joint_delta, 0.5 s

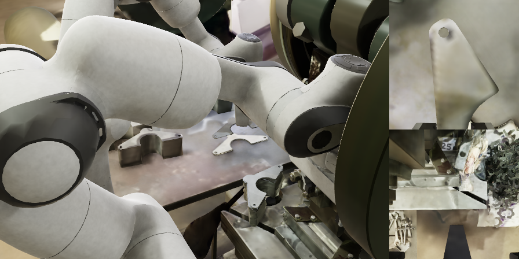R joints 0 -38 1 -158 1 120 46, 334 -226 310, 1 1 -100, -2 -100 -1, 78. L joints 47 32 -30 -124 31 147 73, 537 370 72, -2 0 -100, -57 -82 1, 26. Camera -148 -672 906, 36 73 -58, 90 -45 -1

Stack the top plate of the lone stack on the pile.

L469540537506530542471494
